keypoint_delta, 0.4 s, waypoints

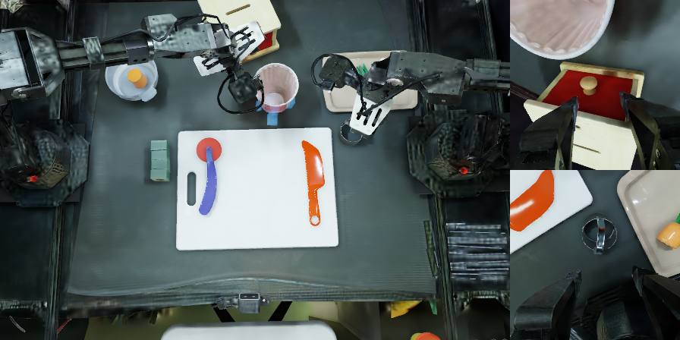R 227 848 285, 0 100 0, 46 0 89, 50. L -31 876 444, 27 91 31, -86 37 -35, 43. Camera 982, 0 98 20, 100 0 0

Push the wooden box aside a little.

R500500500498500496502500504 L502494504501501499507496503
